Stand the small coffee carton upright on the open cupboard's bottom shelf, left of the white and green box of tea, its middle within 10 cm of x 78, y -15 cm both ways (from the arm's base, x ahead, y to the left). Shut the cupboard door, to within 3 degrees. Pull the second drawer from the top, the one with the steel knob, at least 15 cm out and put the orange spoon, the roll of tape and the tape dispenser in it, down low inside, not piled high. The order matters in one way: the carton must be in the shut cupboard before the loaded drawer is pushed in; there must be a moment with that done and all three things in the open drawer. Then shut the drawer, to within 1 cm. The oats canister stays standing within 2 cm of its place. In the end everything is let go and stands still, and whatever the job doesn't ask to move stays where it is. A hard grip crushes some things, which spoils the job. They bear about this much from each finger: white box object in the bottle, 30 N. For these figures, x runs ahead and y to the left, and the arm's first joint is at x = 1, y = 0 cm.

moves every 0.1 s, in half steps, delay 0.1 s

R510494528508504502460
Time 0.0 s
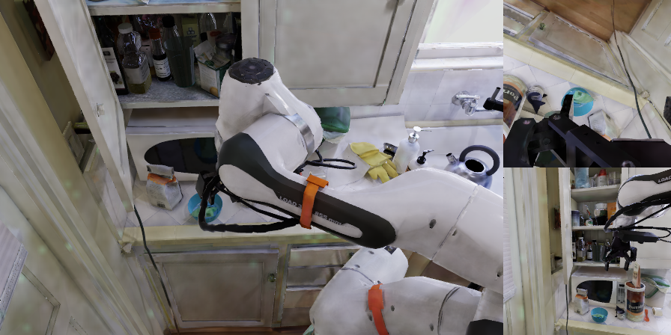C546 R487662385486598511413493451088e588615302

R523488555515508505460
R535484582522512505460
R534486573520510504460
R537486576522510505461
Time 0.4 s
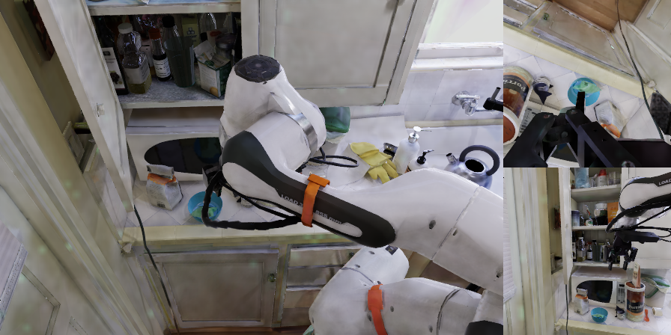C546 R489660392485597518411494455058e587616301

R537484583524510505470
R542482593526512504480
R537486576522508503489
R539488577522508503500
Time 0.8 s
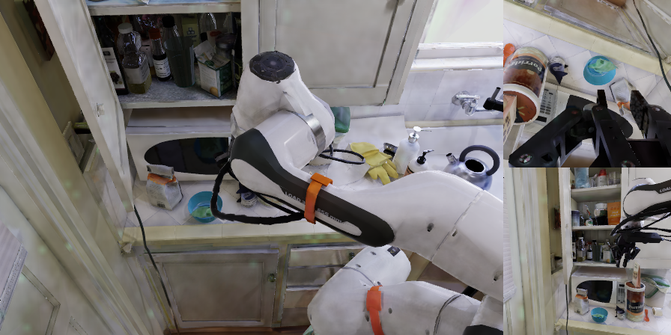C546 R494658403484594529408496460028e586617299

R542488582524508503500
R547486592526510504500
R541490576522508503500
R541494576522508503500
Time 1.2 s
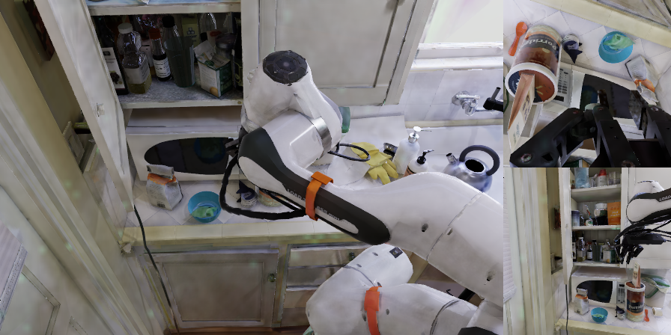C546 R498656415483590539406497465028e584617297

R544496581525510501500
R549498591529510503500
R542500574523508501500
R544504574522510503500
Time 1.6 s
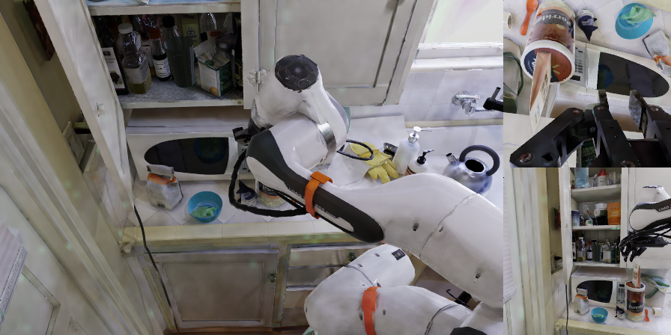C546 R503656426483585550404499470028e582617295

R545506579524510503500
R549508591527512502500
R542510574520510502500
R541514576520510502500
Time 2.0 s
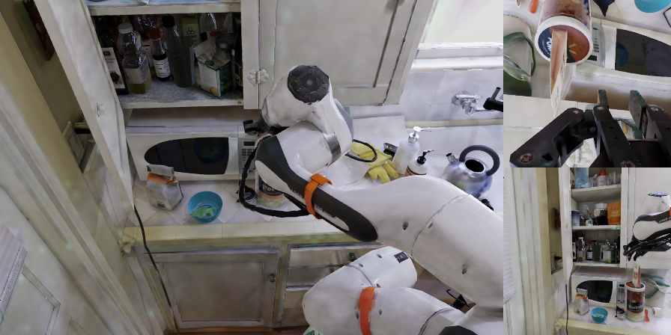C546 R509657436484578560403500475028e578617294

R542516580522512503500
R544518587524514503500
R540518573518512502500
R536518568516512503500
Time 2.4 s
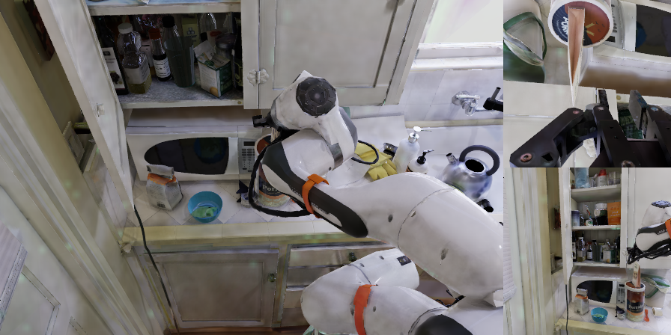C546 R515659446486571569402500480028e573614295

R530512559516510503500
R527510554514510502500
R524510549512508502500
R519508541510508501500
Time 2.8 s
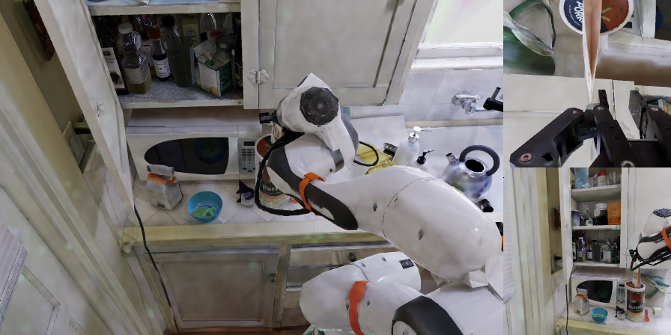C546 R519661453488566574401500484028e568611297

R516506536510506501500
R513506531508506500500
R512504529508506500500
R511504526508506500500
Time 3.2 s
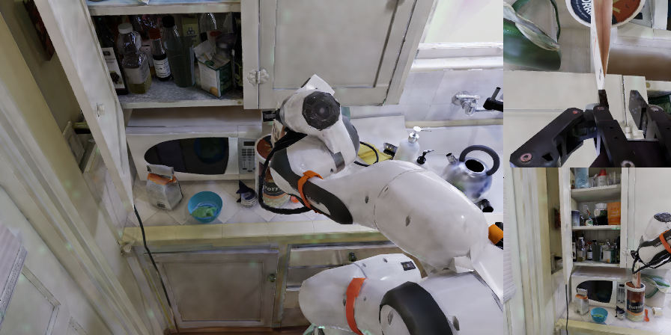C546 R521662457489564576401500485028e565610300

R511504526508506500500
R508504521506504500500
R505504516
R502502513
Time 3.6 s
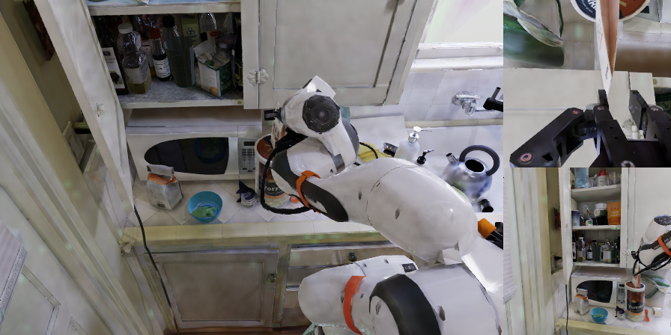C546 R522662459489562578401500487028e562609301

R503500509
R501498509
R502500507
R502500507
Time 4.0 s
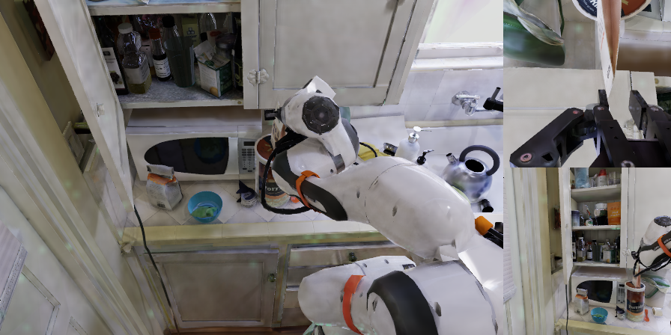C546 R522662460490561579401500487028e562608302

R501500504
hold
hold
R499496502
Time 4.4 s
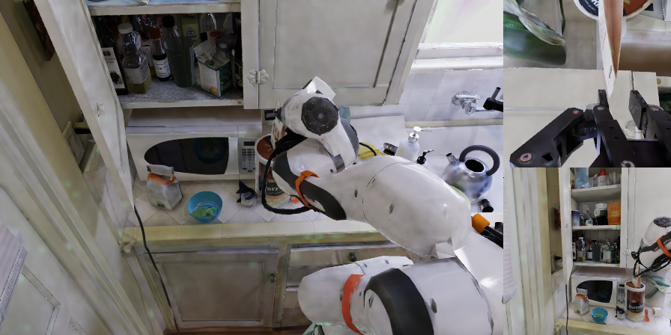C546 R522662460490561579401500488028e561608302

R499496502
R499496502
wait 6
R498528512498496499500
R497550524498492499500
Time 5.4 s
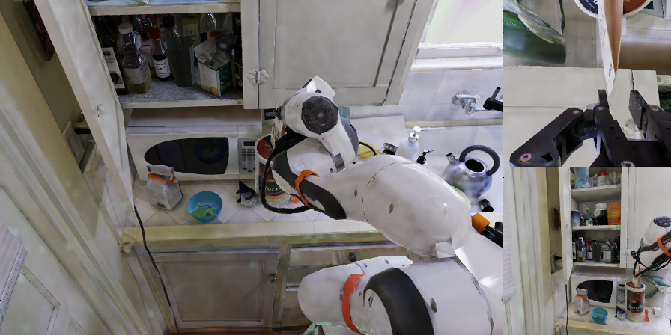C546 R522662460490561579401500488028e560607304

R496566534500490500500
R501562532500490500500
R504558528500494500500
R504548522
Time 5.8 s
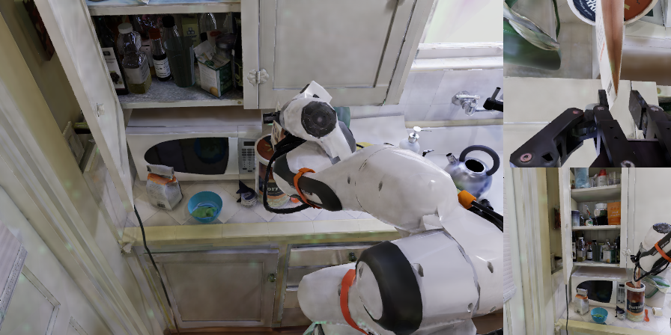C546 R521671465487561578401499484028e558604311

R503538518
R502532515
R501526511
R499522510
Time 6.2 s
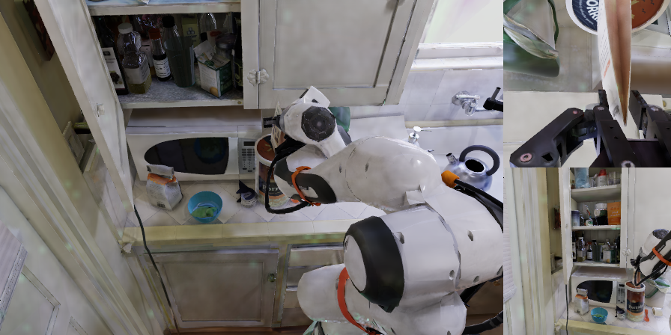C546 R521676468487561578401499484028e555602317

R500518508
R500516508
R500516508
R500512506
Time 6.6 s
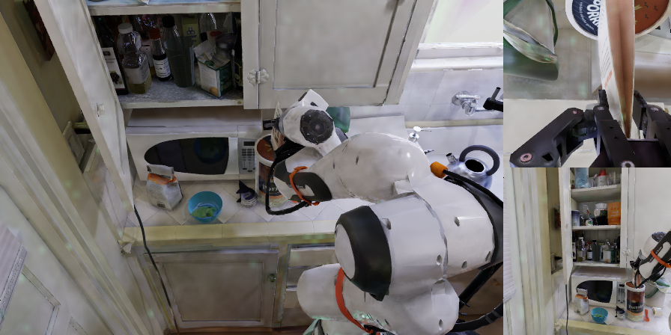C546 R521679469487561578401500483028e553601320

R501506504
hold
hold
R500496500
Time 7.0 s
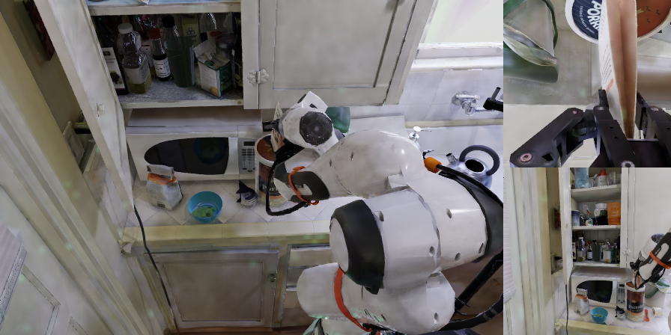C546 R521680470487562578401500483028e552601322

R500496500
hold
hold
R503500499500500500484
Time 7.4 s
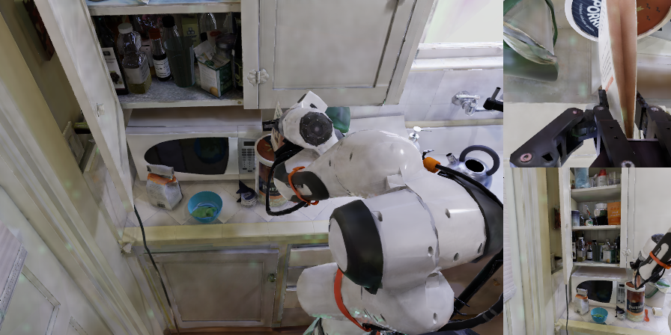C546 R520680470486561578401500483028e552601322

R501500498500500500484
R501500498500500500486
hold
hold
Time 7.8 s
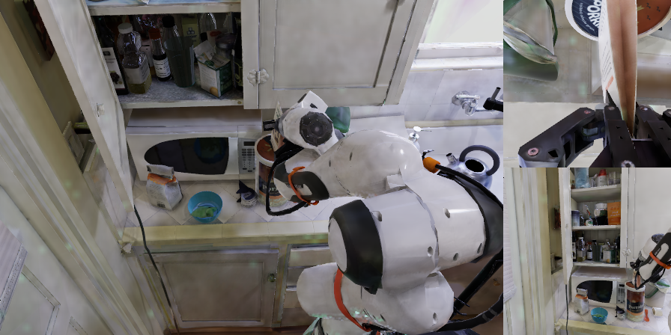C546 R520680470486561578401500483012e552601322

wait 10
R501460498
R501420498
R501422498
R497438497
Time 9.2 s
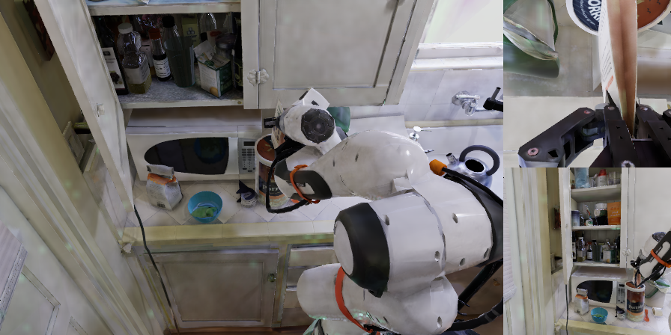C546 R521674470486560579401498484012e554601320

R497468495
R499490497497496495500
R498500499495496494500
R498500499495496494500
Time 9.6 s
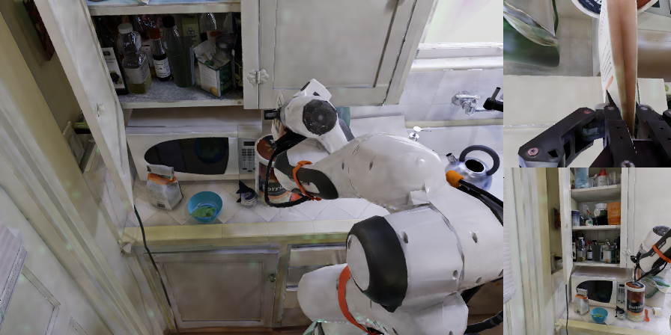C546 R521670469486560579401498484012e557602316

hold
R497494501
R499494502
hold
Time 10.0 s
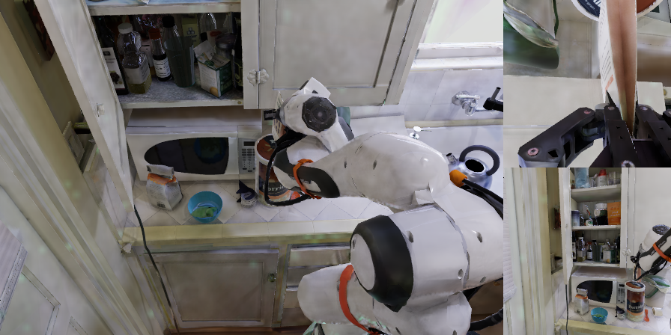C546 R521670470486561578402500483012e558602317

hold
hold
hold
R472490496499498502500
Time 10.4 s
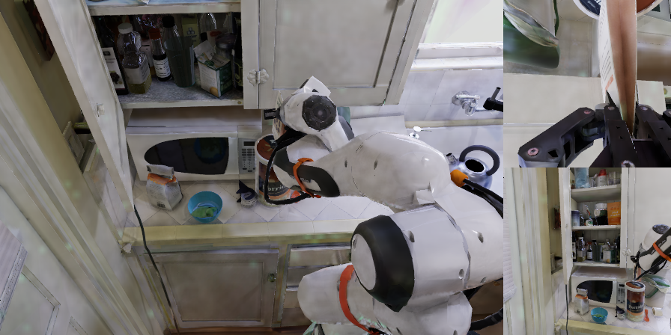C546 R521669470486561578402500483012e558602317

R444480493499494502500
R419470490500492500500
R407464488500490500500
R405462489500492500500
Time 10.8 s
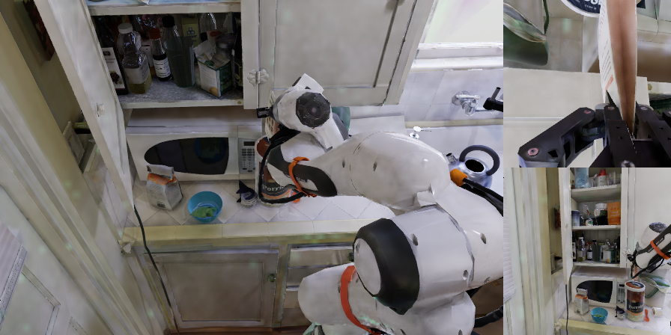C546 R512666468483561577402501478012e559602316

R409464491499492502500
R409464491499494504500
R406466492497494503500
R406468494497494503500
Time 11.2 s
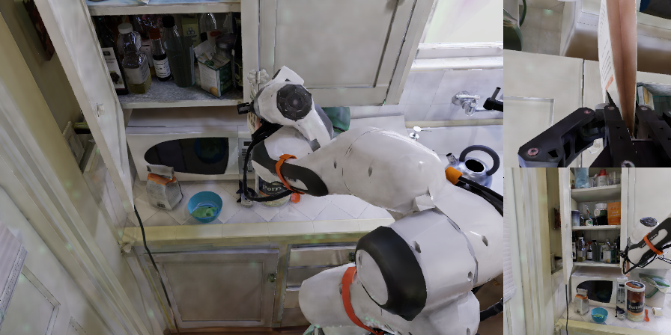C546 R499660466479561576404502472012e559602316

R403468495497494503500
R402470499497494503500
R403472501497494503500
R400474505496494505500
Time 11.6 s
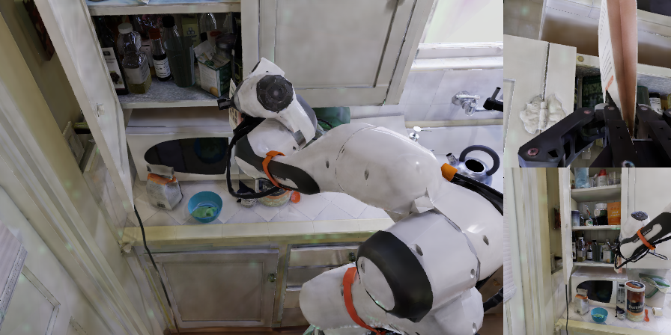C546 R485654463475561575406502467012e558602317

R400474507496494505500
R400474507496496505500
R398476512497496503500
R394476517497496503500
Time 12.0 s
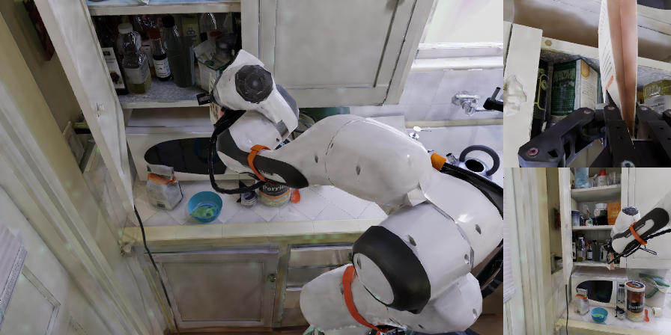C546 R472649462471562573407502462012e556601321

R395478522497496503500
R398484539496496505500
R401490555
R409496564499498504500
